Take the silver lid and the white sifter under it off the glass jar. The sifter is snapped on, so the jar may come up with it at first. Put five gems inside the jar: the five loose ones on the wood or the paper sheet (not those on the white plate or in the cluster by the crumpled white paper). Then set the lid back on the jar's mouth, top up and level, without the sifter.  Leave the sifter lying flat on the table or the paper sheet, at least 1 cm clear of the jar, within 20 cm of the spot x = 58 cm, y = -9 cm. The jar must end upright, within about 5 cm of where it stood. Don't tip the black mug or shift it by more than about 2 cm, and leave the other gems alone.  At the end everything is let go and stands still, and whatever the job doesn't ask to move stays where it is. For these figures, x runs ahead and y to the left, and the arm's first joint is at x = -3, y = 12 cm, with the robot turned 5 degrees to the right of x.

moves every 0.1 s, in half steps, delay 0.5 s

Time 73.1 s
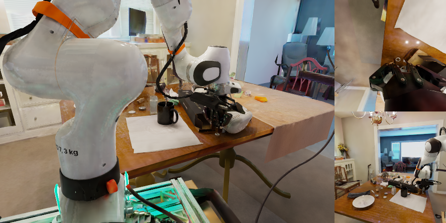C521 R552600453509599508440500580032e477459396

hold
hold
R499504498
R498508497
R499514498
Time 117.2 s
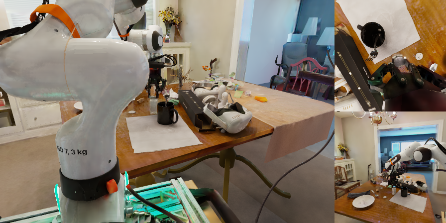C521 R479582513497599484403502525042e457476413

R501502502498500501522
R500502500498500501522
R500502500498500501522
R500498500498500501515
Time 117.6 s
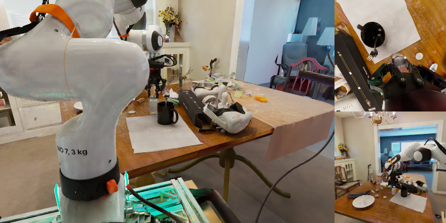C521 R479582513498599484403502525042e457476413

R498488504500500500506
R497482502
R498484501
R498490497
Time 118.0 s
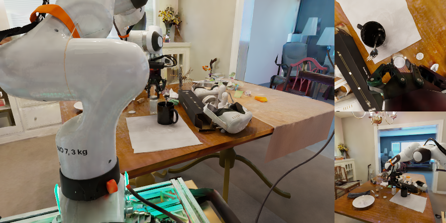C521 R479584512498599483403503525057e457477413

R499494494
R499496494
R499496494
R499496494
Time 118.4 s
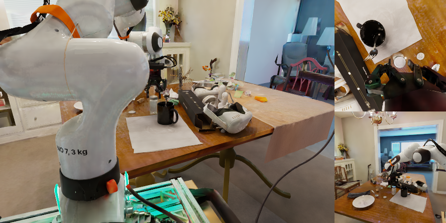C521 R479583513499599483403503525063e457478414

R499468494
R499440494
R500416496
R501402497
R502400499
R502404499
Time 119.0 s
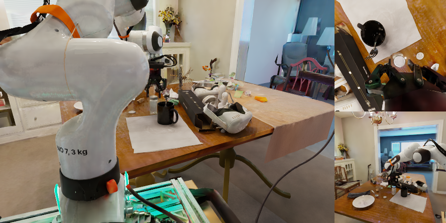C521 R479582513498599483403503525063e457477413

R503438501
R503468501
R505494501
R505508501
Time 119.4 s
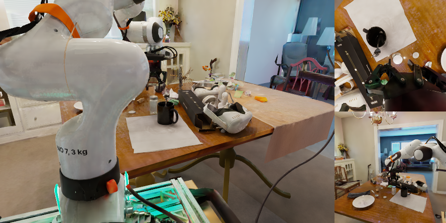C521 R479569513497599483403501525063e457473411

R507510503
R505510504
R505510504
R500508504
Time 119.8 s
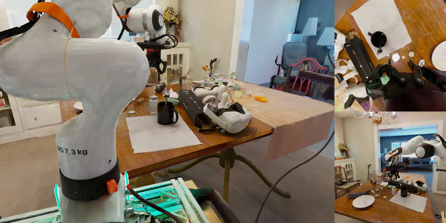C521 R478560512496599484403500525063e458469408

R501506506
R501502506
R502500508
R502498508
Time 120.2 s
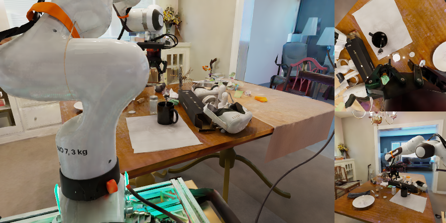C521 R479560512497599483403501525063e458469408

R501498506
R502500503
hold
hold
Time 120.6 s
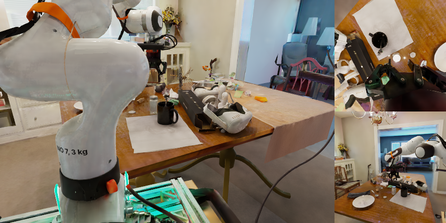C521 R479561512498598482403503525063e457470409

hold
hold
hold
hold
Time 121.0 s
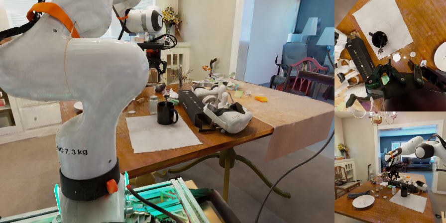C521 R479561513498599483403503525063e457470409

hold
hold
hold
hold
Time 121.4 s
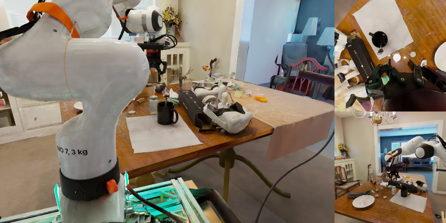C521 R479561513498599483403503525063e457470409

hold
hold
hold
hold
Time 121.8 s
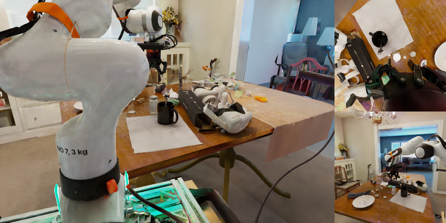C521 R479561513499599483403503525063e457470409

hold
hold
hold
hold
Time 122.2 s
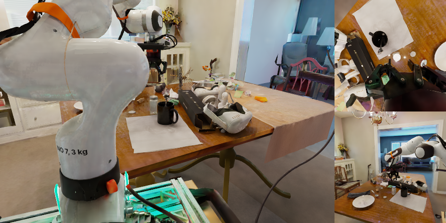C521 R479561513499599483403503525063e457470409

done
